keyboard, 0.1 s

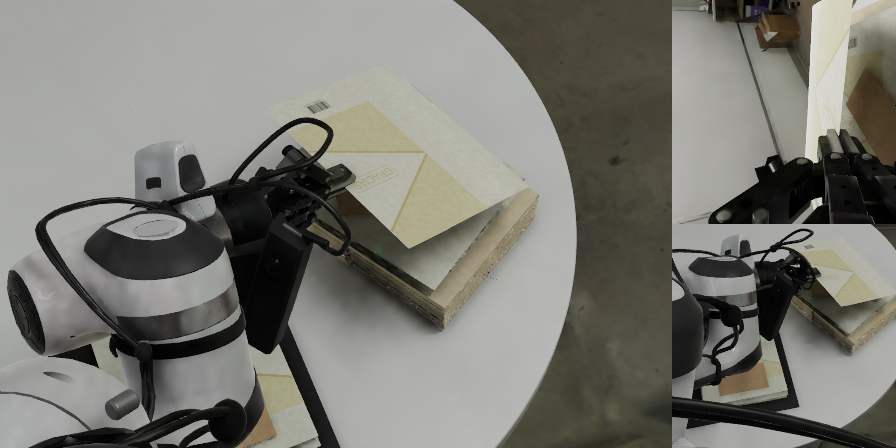R 4 866 617, 71 35 61, -26 94 -23, 4. Camera 1032, 0 84 55, 100 0 0

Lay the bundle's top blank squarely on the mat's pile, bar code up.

> x4
